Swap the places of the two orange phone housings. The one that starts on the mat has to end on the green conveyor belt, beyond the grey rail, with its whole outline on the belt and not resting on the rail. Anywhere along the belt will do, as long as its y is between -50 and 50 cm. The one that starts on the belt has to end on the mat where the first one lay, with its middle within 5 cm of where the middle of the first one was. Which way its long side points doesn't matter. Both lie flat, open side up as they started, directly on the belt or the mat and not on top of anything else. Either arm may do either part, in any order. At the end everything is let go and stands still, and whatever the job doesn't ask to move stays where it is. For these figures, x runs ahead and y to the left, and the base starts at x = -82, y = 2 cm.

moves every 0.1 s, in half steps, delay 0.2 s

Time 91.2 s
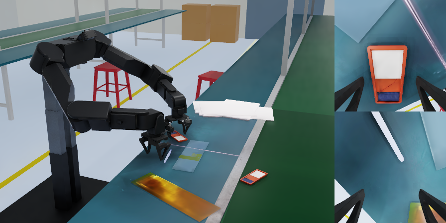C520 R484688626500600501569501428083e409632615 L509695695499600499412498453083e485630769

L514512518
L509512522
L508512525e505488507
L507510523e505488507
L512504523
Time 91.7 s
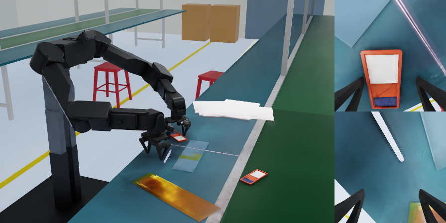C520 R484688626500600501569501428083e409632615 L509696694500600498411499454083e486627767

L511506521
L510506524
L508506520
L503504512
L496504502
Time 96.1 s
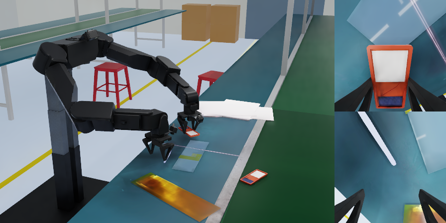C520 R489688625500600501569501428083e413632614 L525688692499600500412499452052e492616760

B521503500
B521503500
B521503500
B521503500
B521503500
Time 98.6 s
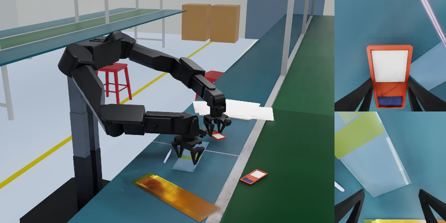C520 R519688616500600501569501428083e444632605 L555688683499600500412499452052e523616751

B520503500
B520503500
B520503500
B521503500
B521503500
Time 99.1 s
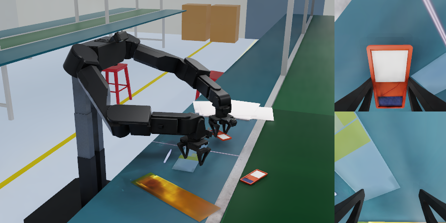C520 R525688614500600501569501428083e450632603 L561688682499600500412499452052e529616750

B521503500
B521503500
B521503500
B521504500
B521504500
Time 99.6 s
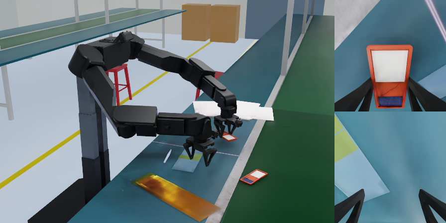C520 R531688612500600501569501428083e456632601 L567688680499600500412499452052e535616748

B521504500
B521503500
B521503500
B521503500
B521503500
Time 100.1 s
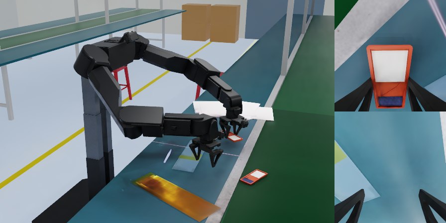C520 R537688611500600501569501428083e462632600 L574688678499600500412499452052e541616746

B521503500
B521503500
B521503500
B521503500
B521503500
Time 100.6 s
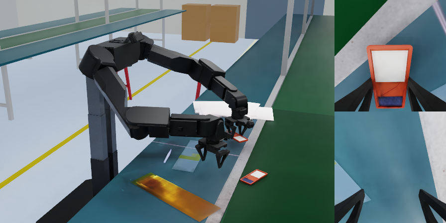C520 R543688609500600501569501428083e468632598 L580688676499600500412499452052e547616744

B521503500
B521503500
B521503500
B521503500
B521503500
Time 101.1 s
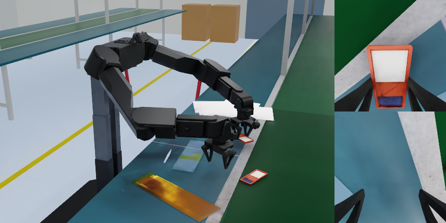C520 R549688607500600501569501428083e474632596 L585688675499600500412499452052e553616743

B521503500
B521503500
B521503500
B521504500
B521504500
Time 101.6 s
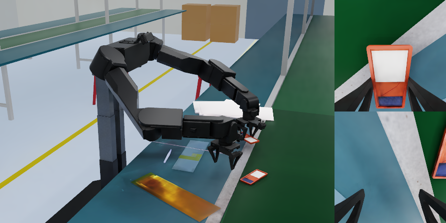C520 R556688605500600501569501428083e480632594 L592688673499600500412499452052e559616741

B521504500
B521503500
B521503500
B521503500
B521503500
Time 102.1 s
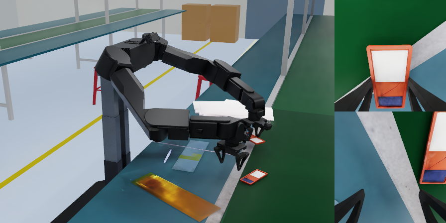C520 R562688603500600501569501428083e487632592 L598688671499600500412499452052e566616739

B521503500
B521503500
B521503500
B520503500
B521503500
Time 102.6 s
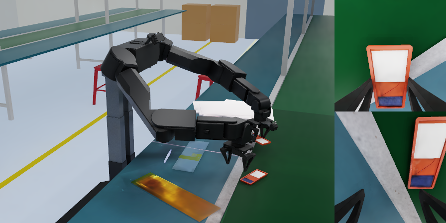C520 R568688601500600501569501428083e493632591 L604688669499600500412499452052e572616737

B520503500
B521503500
B521503500
B521503500
B521503500
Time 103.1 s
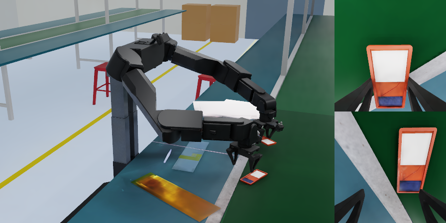C520 R574688600500600501569501428083e499632589 L610688667499600500412499452052e578616735

B521503500
B521503500
B521503500
B521503500
B521503500
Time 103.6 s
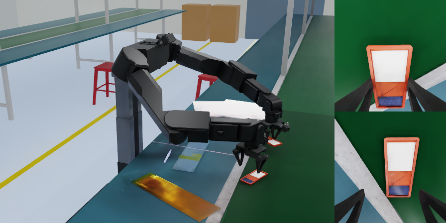C520 R580688598500600501569501428083e505632587 L616688665499600500412499452052e584616733

B516503500
B511502500
B506502500
hold
hold
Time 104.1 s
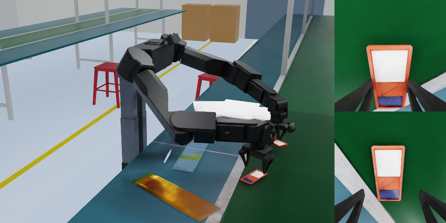C520 R585688596500600501569501428083e510632585 L621688664499600500412499452052e589616732

hold
R499512503500500500494 L500510500
R498522505500498500494 L500520500
R496530506 L499530503
R491538510e507484497 L494536500
R489542509e508478494 L490534496e495502478
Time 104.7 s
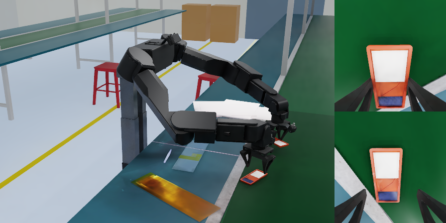C520 R586689596502600501569499428077e510632585 L623689664500600499412499452052e589616732

R487524495496498506500 L491524495e498496479
R504500488 L497516499
R506502489 L506506493
R503510492e509480496 L504510494
R501510493e511474495 L500508494
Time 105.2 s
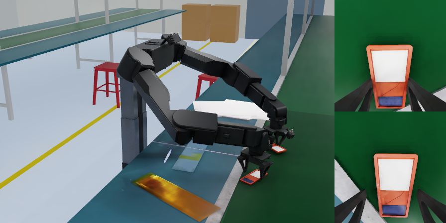C520 R584696599500600502570502429077e511631585 L621696665498600499412498452052e588618730

R498504490 L498510494
R500504489 L498514494
R499506492 L496512495
R500504494 L492512497e497496488
R498502496 L493510499e498496490
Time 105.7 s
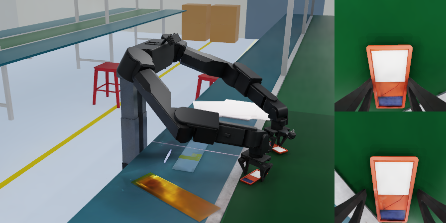C520 R585698599500600502570501429077e513628585 L622697664499600499413499451052e588618729

R498502496 L495504498
R500500500 L500500500500500500490 B500500500
L500500500
hold
hold
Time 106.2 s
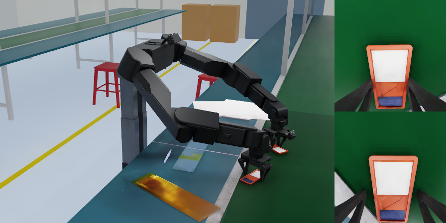C520 R585698598500600501570501429077e513628585 L623697664500600499412499452052e588618728

hold
hold
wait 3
R501500502502500499460 L497502499500500500529
R501500502502500499460 L497502499500500500529
R500500500500500500460 L497502499500502500526
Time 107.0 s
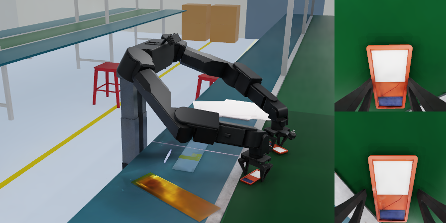C520 R585698598500600501570501428070e513628585 L623697664499600499413499451053e588618728

R500500500500500500460 L497502499500502500506
R501500502502498499460
R501500502502500499460
hold
hold
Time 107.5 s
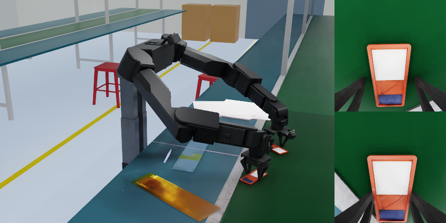C520 R585698598500600501570501429052e513628585 L623697664499600499413499451079e588618728

hold
R501488502 L499488498
R501476502 L499476498
R495460509 L501450497
R492444516498496496490 L503426497
R471446551500490496490e472466468 L513412499495500498500
R462454570500490494490e470466469 L518416508496498495500
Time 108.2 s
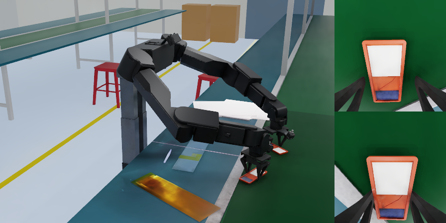C520 R583695599497600501568502427052e511627584 L621695664498600501412499452079e588617729

R430466593495480498490 L513452510e509456518
R417478620498482496490 L506478508e506466508
R405494643503478497490 L511490515
R396506646504476500490e488510496 L510492513
R398502637502480499490e503502501 L509490511
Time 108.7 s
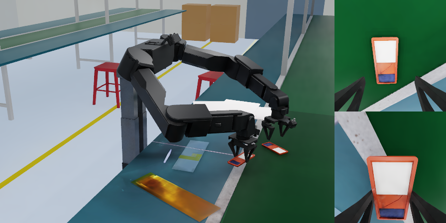C520 R574686613500600499569499428052e505624578 L621683663498600499413498451079e590609731

R400492625497480499490 L509492511
R404486630500480496490 L508492510e503474501
R398498641504478500490 L506494508e503472497
R391502655507476501490e569518552 L509494507
R399494643504476498490
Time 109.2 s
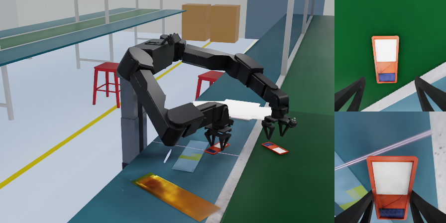C520 R550687645500600498575499433052e506629582 L622682664498600498413498451079e590607731

R402486635503476497490 L498504501
R406486634503478497490e620494613 L499504503
R406492623504476498490e617494632
R416494610504476498490 L498504501e500482489
R427504586502482499490 Le500480489
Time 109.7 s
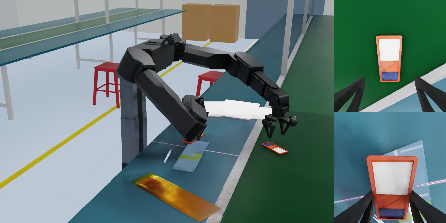C520 R527688677498600499580500440052e527633601 L623682664500600499413499451079e591605731

R437512573503486501490e549514614 L507494501
R449520549503488503490e530510583 L501494493
R465522531501492502490 L497498493
R480524510 L497498493
R487528505 L498498494
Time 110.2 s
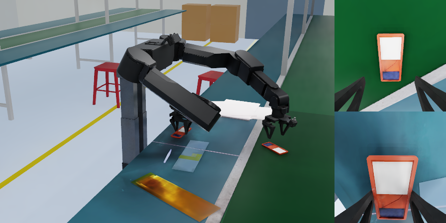C520 R515691695501600500586499448052e542634628 L623683665500600500413500451079e591603730

R494524507e509494516 L498498494
R497520503e511488517 Le497486488
R498512501 Le497484488
R509506501
R506506500 L498500494
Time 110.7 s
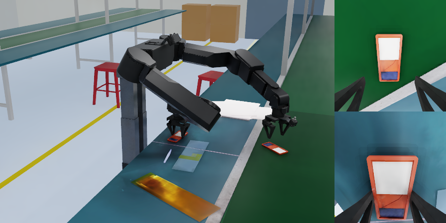C520 R511696696498600499586502448052e542636631 L623682665499600499413498450079e591602730

R506506500 L496502495
R506506500 L497504499
R506506500
R506506500e506490504
R506506500
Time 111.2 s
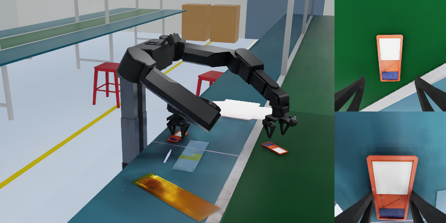C520 R511696696498600500586502448052e543636631 L623682665500600499413499451079e591601729

R509502501
R509502501
R506502500
R506502500
R506502500
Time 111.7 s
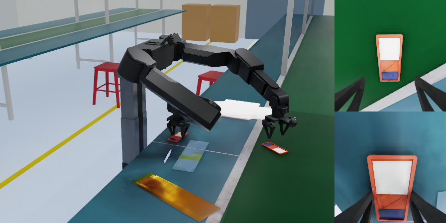C520 R511697696498600500586501449052e543635632 L622682665499600499413499451079e590601729

R506502500
R506502500
R506502500
R506502498
R506502498
R506502498
R506502498
R506502498500500500532
R506502498500500500532
R504498498500502500528
R502498499500502500509
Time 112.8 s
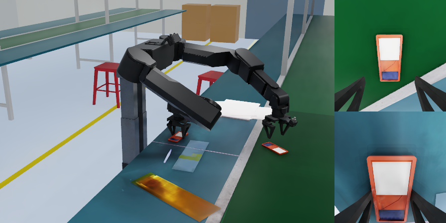C520 R512697696499600500586501450055e543635632 L622682665499600499413499451079e590601729

R499486498
R499476498e515474509
R496450502e524456516
R488424507504494500500
R477418512508492503500
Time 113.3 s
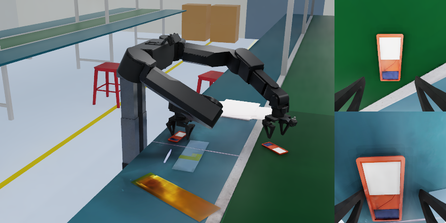C520 R515696695501600498584498446083e545631633 L623682665499600499413499451079e590601729

R476424514509492505500
R479452511506492504500e515464515
R480474510508492503500e511478515
R481484506503492503500
R478488500502494506500
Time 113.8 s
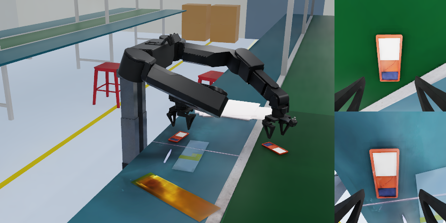C520 R515683696501600498584498446083e549621636 L622682665499600499413499451079e590601729

R480488504504494505500
R479490502504494505500
R484492502503496503500
R490496502
R494498502
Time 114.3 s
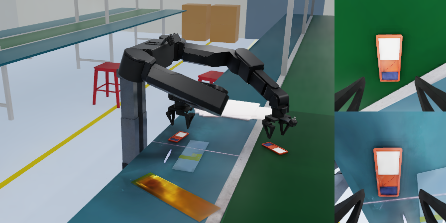C520 R514682696501600499586499448083e550620637 L622682665499600499413499451079e590601729

R496498502
hold
hold
hold
hold
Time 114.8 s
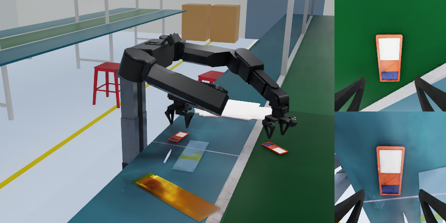C520 R513682696500600500586500449083e550620637 L622682665499600499413499451079e590601729

hold
hold
hold
hold
hold
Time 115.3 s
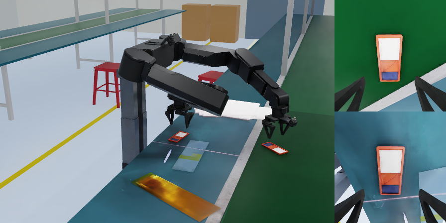C520 R513682696500600500586500449083e550620637 L622682665499600499413499451079e590601729

hold
hold
hold
hold
hold
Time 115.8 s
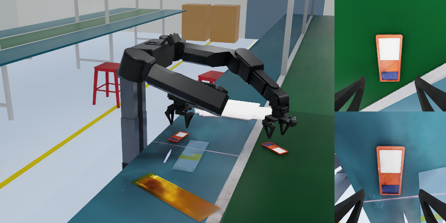C520 R513682696500600500586500449083e550620637 L622682665499600499413499451079e590601729

done
